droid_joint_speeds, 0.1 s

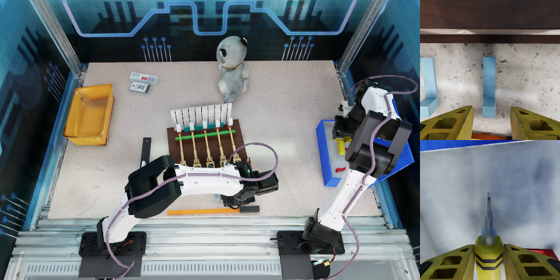R joints -25 117 92 -67 1 -15, 340 -462 66, -5 1 -100, -16 -99 0, 21. L joints -74 123 89 -55 -12 -83, 144 -74 23, 20 5 -98, 15 -99 -2, 28. Camera -173 7 956, 50 0 -87, -1 -100 0

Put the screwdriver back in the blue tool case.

[0.00, 0.01, 0.01, 0.00, 0.00, 0.00, 1.00, 0.00, -0.01, -0.02, 0.02, 0.00, 0.00, 0.70]
